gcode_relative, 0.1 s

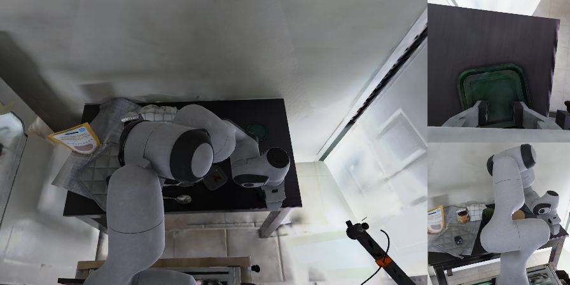R 363 -357 17, 0 -2 -100, -99 -14 1, 31. Camera 1 -162 1105, 46 0 -89, 0 -100 0

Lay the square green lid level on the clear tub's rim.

G91 G1 X-4.5 Y-0.1 Z0.0 A0.1 B-0.1 C-0.5 S30.8
